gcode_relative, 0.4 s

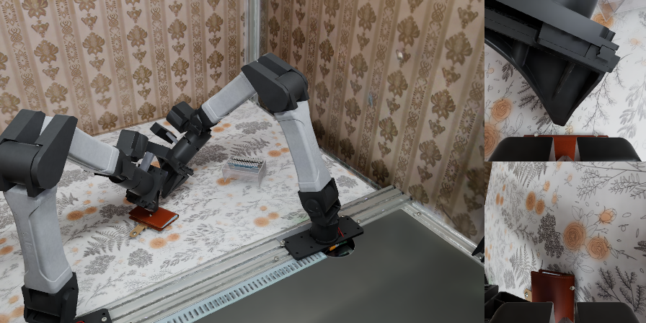R 295 -16 41, -2 76 -65, 39 -59 -70, 0. L 265 26 25, 35 -55 -76, -85 -53 0, 0. Camera -630 252 762, 74 -39 -55, -47 -88 0

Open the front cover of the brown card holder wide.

T1 G91 G1 X0.3 Y-0.4 Z-5.2 A-0.3 B-0.1 C0.0 S0.0
